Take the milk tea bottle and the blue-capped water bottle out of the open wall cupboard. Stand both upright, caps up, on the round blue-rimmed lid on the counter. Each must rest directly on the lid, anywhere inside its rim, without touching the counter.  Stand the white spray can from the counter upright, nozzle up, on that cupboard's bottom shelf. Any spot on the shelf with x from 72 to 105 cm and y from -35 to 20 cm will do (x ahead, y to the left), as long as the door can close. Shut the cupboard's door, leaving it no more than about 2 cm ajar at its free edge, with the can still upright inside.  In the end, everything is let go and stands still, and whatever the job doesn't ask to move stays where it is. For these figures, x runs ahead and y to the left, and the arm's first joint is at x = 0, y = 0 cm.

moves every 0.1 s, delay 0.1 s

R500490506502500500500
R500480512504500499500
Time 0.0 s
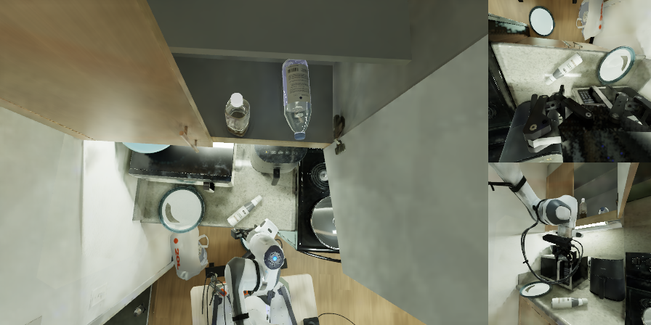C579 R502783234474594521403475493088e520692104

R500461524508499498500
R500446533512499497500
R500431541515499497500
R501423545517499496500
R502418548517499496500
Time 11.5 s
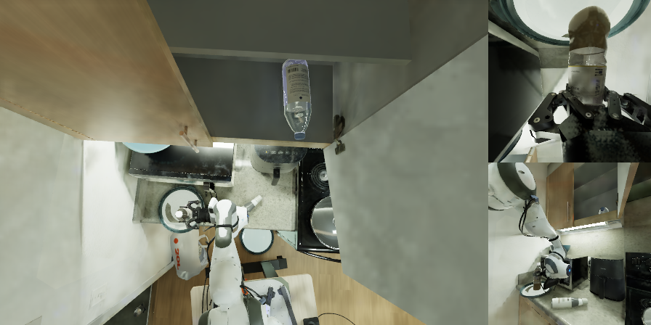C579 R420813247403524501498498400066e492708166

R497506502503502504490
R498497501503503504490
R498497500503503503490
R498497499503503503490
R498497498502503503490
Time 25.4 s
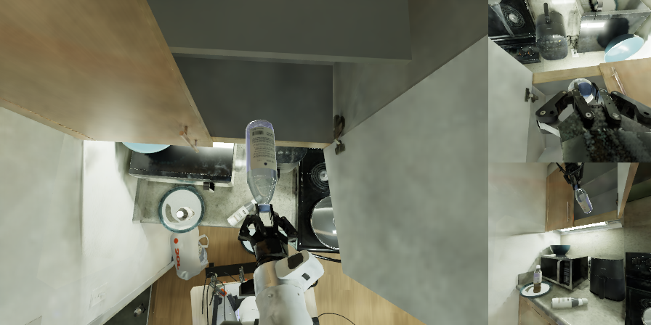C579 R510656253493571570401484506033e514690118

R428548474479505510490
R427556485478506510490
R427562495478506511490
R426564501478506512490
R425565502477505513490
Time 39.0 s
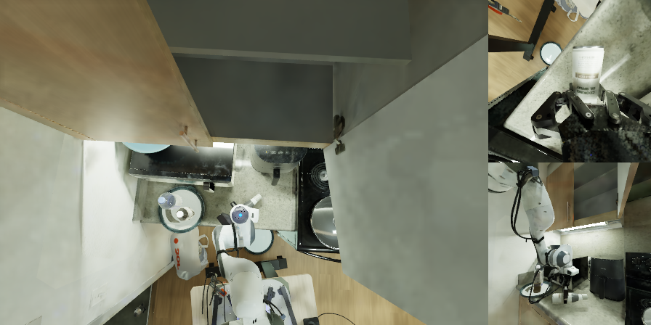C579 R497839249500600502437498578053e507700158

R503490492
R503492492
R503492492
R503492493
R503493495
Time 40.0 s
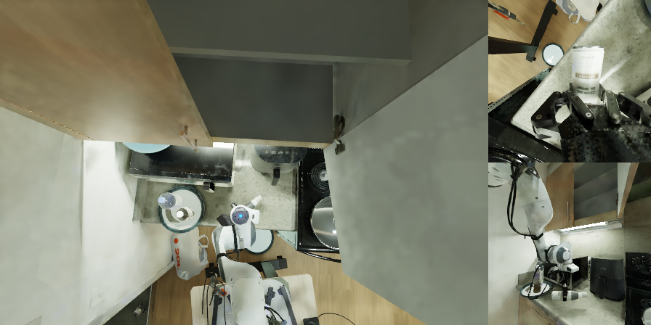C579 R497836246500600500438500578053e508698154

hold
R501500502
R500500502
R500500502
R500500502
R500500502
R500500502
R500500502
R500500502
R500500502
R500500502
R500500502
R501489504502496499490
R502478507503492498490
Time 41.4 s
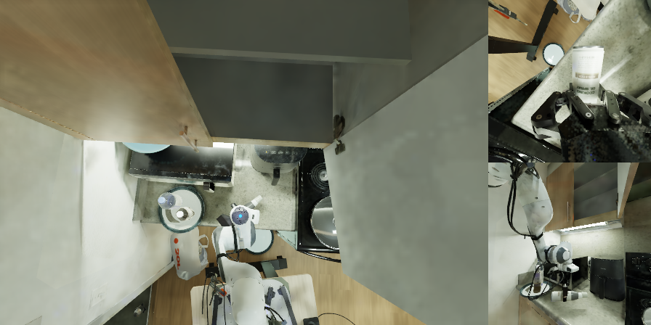C579 R498836246500600500437500578053e508697153

R504457510506485497490
R505440511508479495490
R507423511510474494490
R509412510511471493490
R509407510511471492490
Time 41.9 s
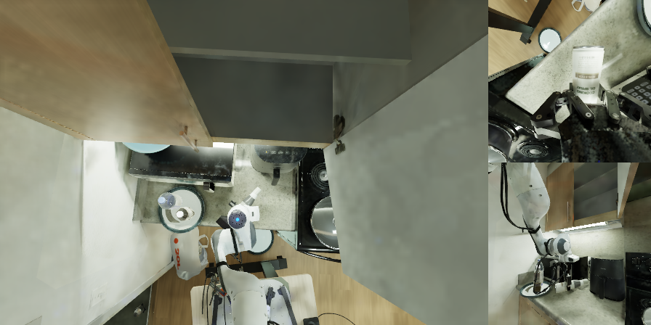C579 R499819253505599512423496564053e509694145

R510406510512472491490
R509408511513475491490
R508410512513477491490
R508412514514480491490
R507412516514482492490
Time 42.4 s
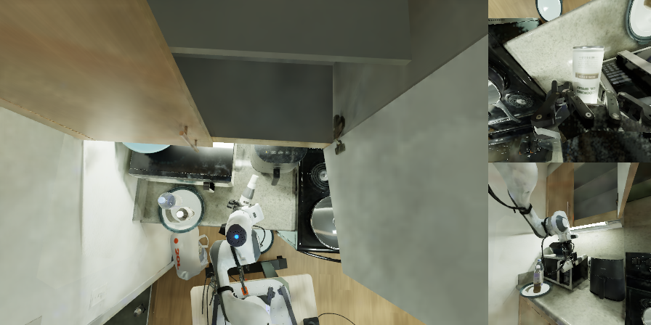C579 R502783261508593535407495536053e513690126

R507413518515485492490
R507413520516487492490
R506413522517490493490
R505413525518492494490
R505413528519493494490
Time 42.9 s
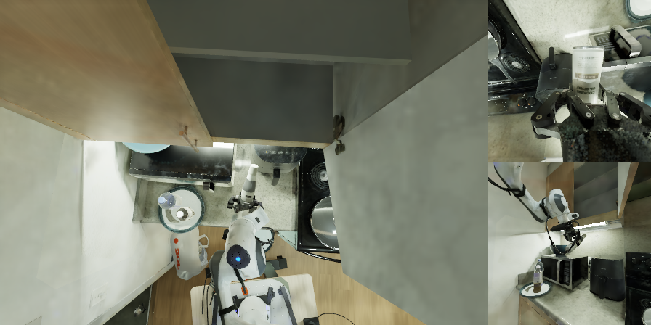C579 R505748268509582556402496522053e516690115

R505414530520494494490
R506414531520495494490
R507414532521495494490
R507413533521495494490
R507412533521495493490
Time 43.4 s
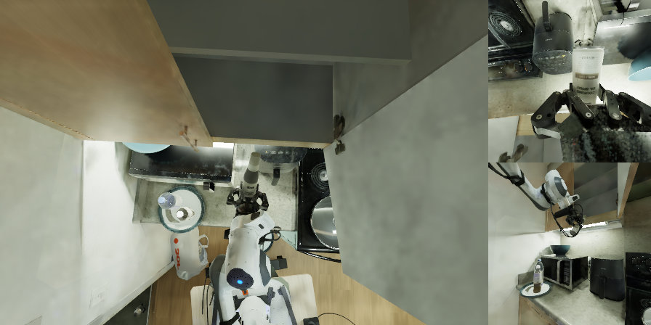C579 R506714277509563577401495516053e516691112

R507412535520496493490
R506413538520496493490
R505417544520496493490
R505421549521496493490
R504433561521495493490
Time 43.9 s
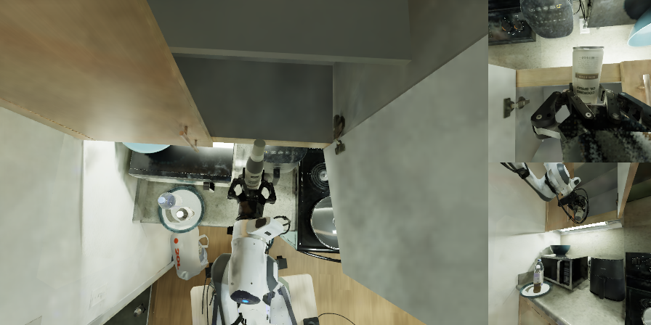C579 R508680285508540591401495511053e516691117

R503444570520495493490
R501460585520494494490
R498471595520493496490
R497480595518494497490
R497485590517495497490
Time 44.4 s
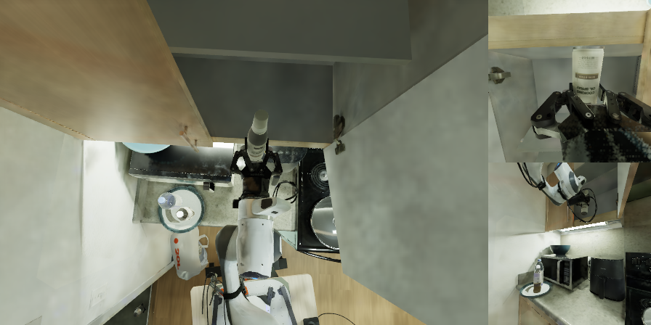C579 R509662305503515599400497503053e513692136

R499491572514496497490
R501495555511497497490
R505504536507499498490
R506511523505499499490
R506510514503500499490
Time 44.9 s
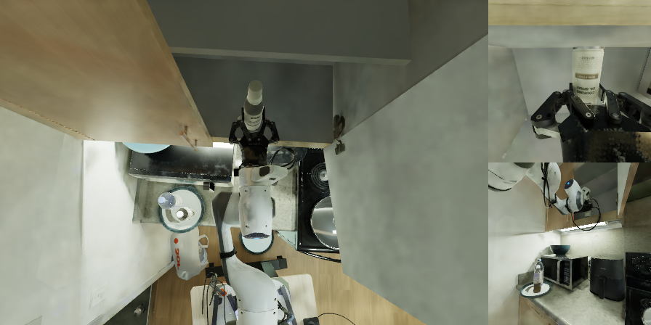C579 R507661325498503600400499498053e511699158

R505508510
R505505508
R505504507
R505504507
R505504507
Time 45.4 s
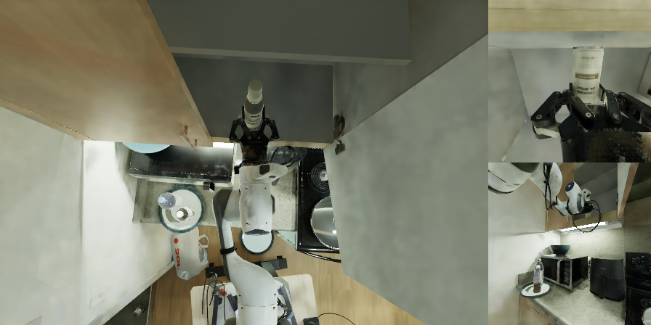C579 R507663326498501600400499498053e511700159

R505504507
R504503506
R502501504
R501499502
R499498500
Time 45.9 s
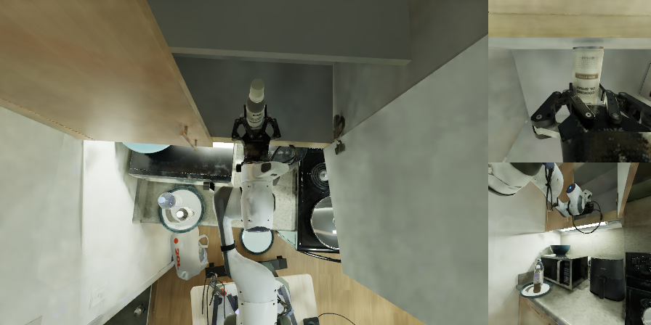C579 R509664328499501600400500499053e511701161

R499498499
hold
hold
hold
hold
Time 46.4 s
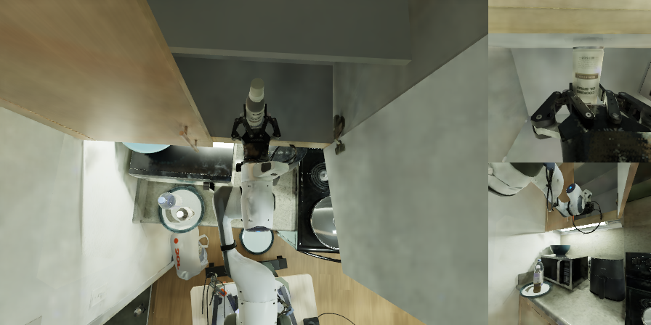C579 R509663328498500600400500498053e511701161

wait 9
R500506500
R500510500
R500509499500500500535
R500505499500500500535
R500502498501500500535
R500502498501500500527
R500502498501500500519
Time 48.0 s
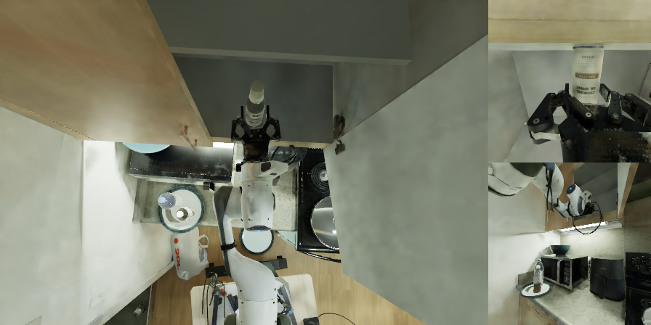C579 R509665328498501600400500498073e511701161

R500502498500500500510
R500503498
R500502498
R500501498
hold
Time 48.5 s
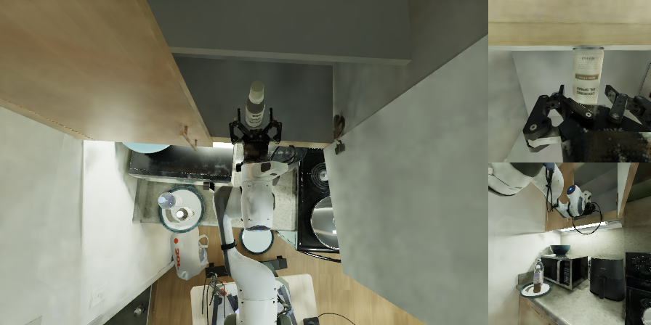C579 R509666328498500600400500498088e511701161

hold
hold
hold
hold
R500498490
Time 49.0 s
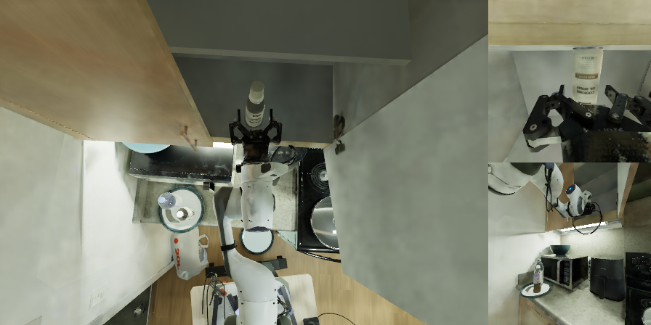C579 R509666328498500600400500498088e511701160

R500496479
R501491459
R502488442
R506485425497500500494
R509484413494500500494
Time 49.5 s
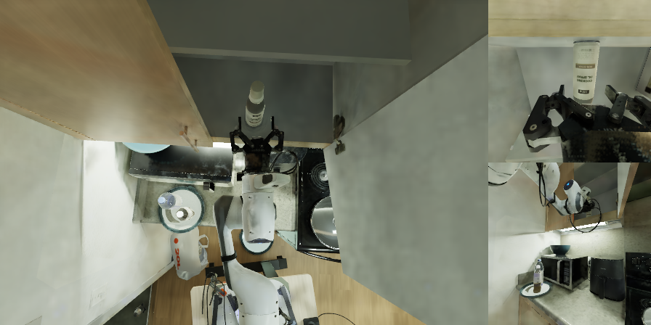C579 R509662318499499600400500499087e512697151

R515483407492500500488
R520484405489500500493
R523485405488500500487
R523485407488500501494
R522485409488499501488
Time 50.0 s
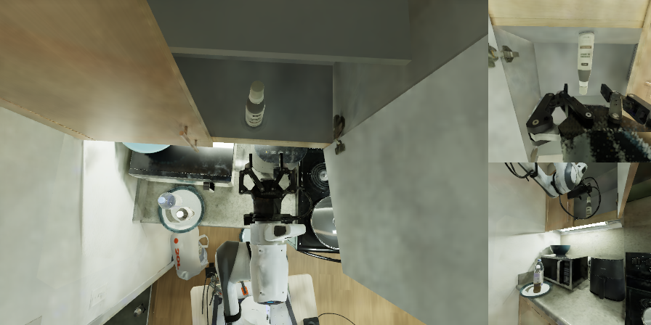C579 R516650287500506600400500500070e514691120

R522485412488499501493
R523483414489499501486e504515434
R524481415489499501490e502517442
R525479417490500501486
R526477418490501500492
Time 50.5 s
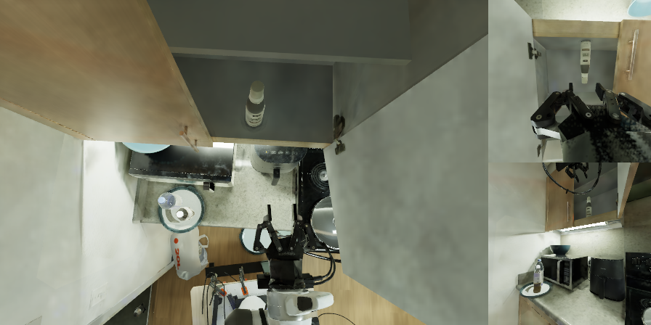C579 R523642253499518598400500498054e516695094

R528475419491501500486
R531472421491501501493
R538471424493500502487
R545471427494499503493
R554474432497496505487
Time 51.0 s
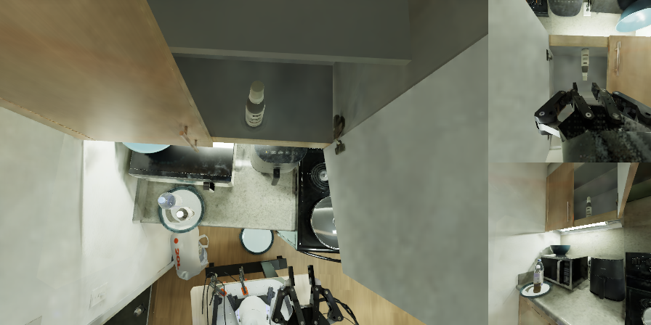C579 R532634221498528596400500498034e518702078

R560475437499493507493
R567479446502489509487
R572482452505487511494
R578486462508484513489
R581488468510483514495
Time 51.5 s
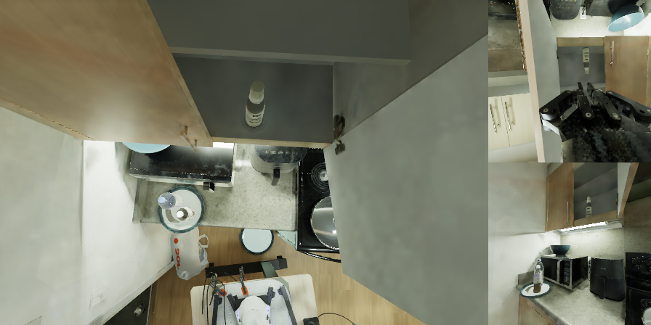C579 R555627196486524596401491487017e528708072

R581490474512482514489
R581491478512481514494
R571491489511481514491
R563489499510482513500
R547488515508484512494
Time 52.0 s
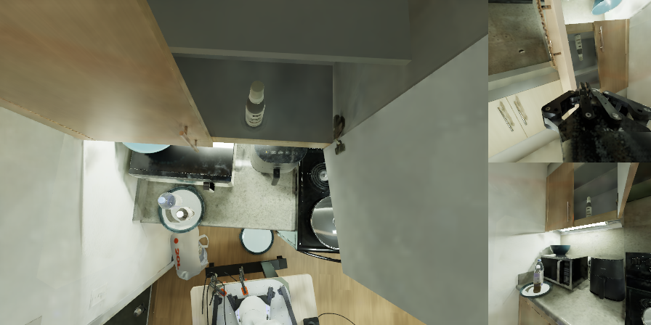C579 R585627186461503592410478463005e550715075

R536487527506485511500
R521486545504486509500
R512485558502487508500
R503485565500488507500
R497485568499490505500
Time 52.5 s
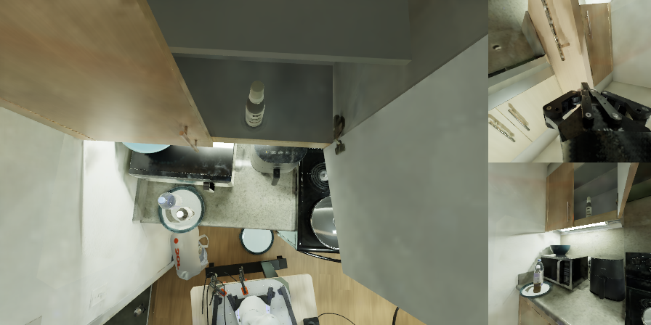C579 R595626198443488581424470442001e566718089

R495485557498494503499
R500500500500500500499
R500500500
R502501494
R504501495
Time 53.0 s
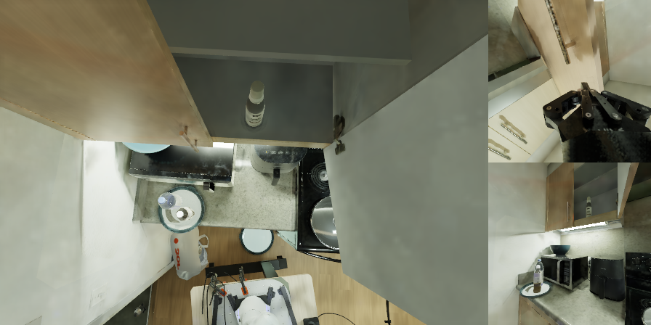C579 R593626207438486577428470437001e570718097

R505501498
R506501500
R508500499
R507500499
R506500500
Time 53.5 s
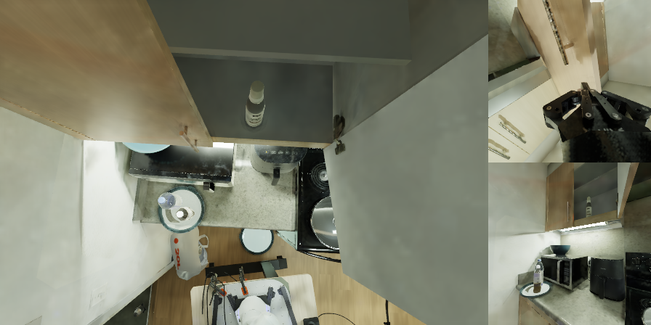C579 R592627206438486577428470437001e570718095

R505499501
R505499502
R504499502
R504499502
R503500502
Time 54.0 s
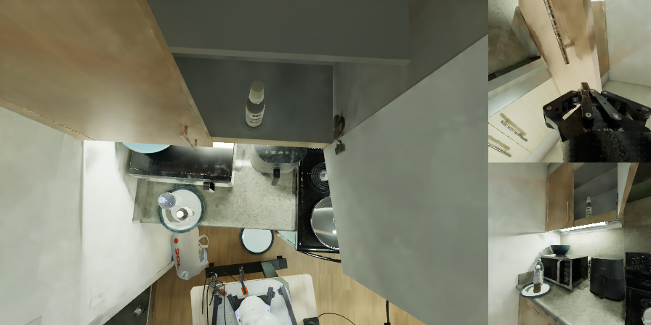C579 R593626206439486578428470438001e570718095

R502500502
R502501502
R502501502
R501501502e489489502
R501501502e478479502
R500500501e467469503
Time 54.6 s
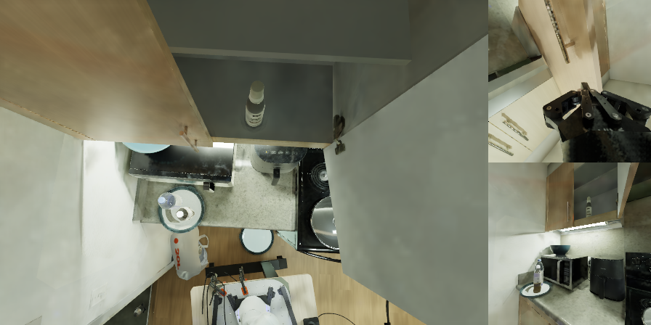C579 R594626206439484577429469437001e569717095

R498501502498501497499e459462507
R497499504498502496499
R498497505498502496499
R497495503
R499497499
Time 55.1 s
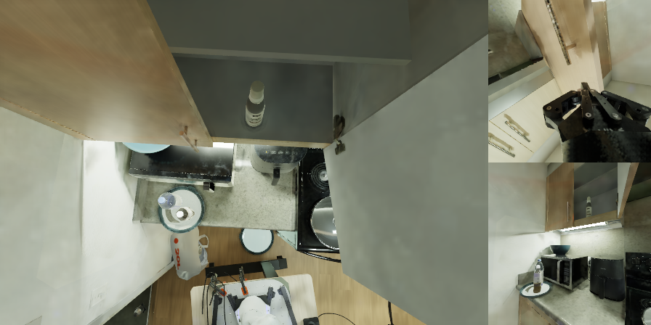C579 R594627207440488579427468440001e559709096

R502499495503498501499
R503501493503497502499
R502501493502498502499
R500501494501498502499
R498500496
